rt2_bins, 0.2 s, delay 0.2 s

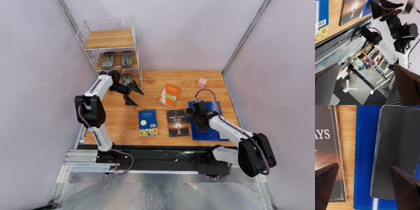R 248 -237 50, 51 0 -86, 3 -100 1, 83. L 317 143 209, -7 -84 -54, 42 -52 74, 83. Camera -114 11 864, 51 2 -86, 2 -100 -1

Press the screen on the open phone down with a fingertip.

0 128 128 127 128 129 128 0 128 128 128 128 128 128 0
